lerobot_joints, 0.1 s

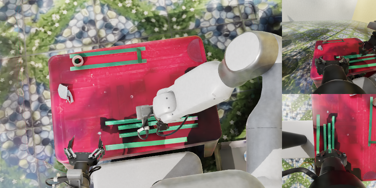R joints 32 79 -119 101 83 -29 3, 322 -59 27, -1 6 -100, 100 0 -1, 13. L joints 113 -72 -26 -124 -12 16 -5, 293 199 105, 79 -13 -60, -14 -99 2, 88. Camera 120 35 1357, 23 -3 -97, -14 -99 0
{"right_j1.pos": 32.3, "right_j2.pos": 79.3, "right_j3.pos": -119.2, "right_j4.pos": 101.1, "right_j5.pos": 82.8, "right_j6.pos": -29.0, "right_j7.pos": 3.0, "right_grip.pos": 15, "left_j1.pos": 113.2, "left_j2.pos": -72.5, "left_j3.pos": -25.9, "left_j4.pos": -124.3, "left_j5.pos": -12.4, "left_j6.pos": 15.9, "left_j7.pos": -4.5, "left_grip.pos": 100}

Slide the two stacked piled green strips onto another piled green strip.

{"right_j1.pos": 32.3, "right_j2.pos": 79.3, "right_j3.pos": -119.2, "right_j4.pos": 101.1, "right_j5.pos": 82.8, "right_j6.pos": -29.0, "right_j7.pos": 3.0, "right_grip.pos": 0, "left_j1.pos": 113.2, "left_j2.pos": -72.5, "left_j3.pos": -25.9, "left_j4.pos": -124.3, "left_j5.pos": -12.4, "left_j6.pos": 15.9, "left_j7.pos": -4.5, "left_grip.pos": 98}
